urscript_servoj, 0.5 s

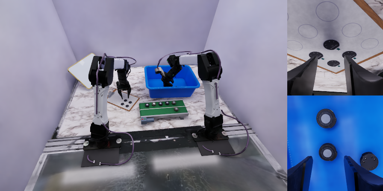R joints 17 121 94 -49 -32 -64, 404 -116 53, 3 57 -82, 100 -8 -2, 46. L joints -18 117 89 -62 0 -28, 332 185 40, -1 0 -100, 19 -98 -1, 40. Camera -386 112 710, 73 -6 -68, -8 -100 0
servoj([0.2925, 2.1048, 1.6390, -0.8598, -0.5575, -1.1249]) # right
rq_move(125) # right
servoj([-0.3148, 2.0493, 1.5511, -1.0767, 0.0081, -0.4927]) # left
rq_move(143) # left

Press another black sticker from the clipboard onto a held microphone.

servoj([0.2993, 2.1195, 1.5894, -0.7910, -0.5512, -1.1158]) # right
rq_move(124) # right
servoj([-0.3073, 2.0631, 1.4994, -1.0106, 0.0075, -0.5661]) # left
rq_move(142) # left
